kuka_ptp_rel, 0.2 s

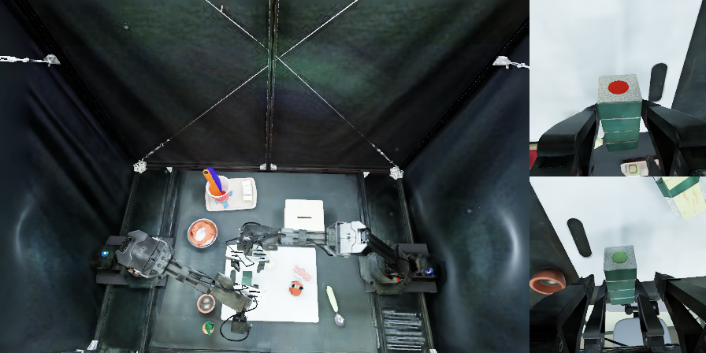R joints -4 38 -30 19 83 88, -37 64 109, -32 1 -95, -7 -100 1, 60. L joints -21 19 6 13 68 65, -99 70 73, 23 -1 -97, 6 100 0, 37. Camera -225 9 1221, 46 0 -89, 2 -100 1

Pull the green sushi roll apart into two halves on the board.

R: PTP_REL {A1 0.02, A2 0.03, A3 -0.04, A4 0.00, A5 -0.01, A6 0.10}
L: PTP_REL {A1 -0.05, A2 0.12, A3 -0.07, A4 0.05, A5 0.03, A6 -0.10}
L: GRIP(0.0)
